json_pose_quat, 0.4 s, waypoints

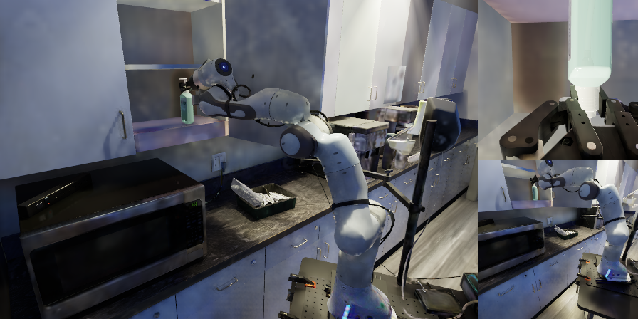R 789 -355 884, 78 -54 -30, 57 82 0, 27. Camera 111 872 999, 30 -90 -32, -95 -32 0
{"arm": {"position": [0.789, -0.355, 0.884], "rotation": [0.566, 0.242, 0.769, -0.175], "gripper": 0.027}}

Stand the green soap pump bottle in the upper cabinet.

{"arm": {"position": [0.788, -0.355, 0.883], "rotation": [0.561, 0.245, 0.770, -0.177], "gripper": 0.000}}
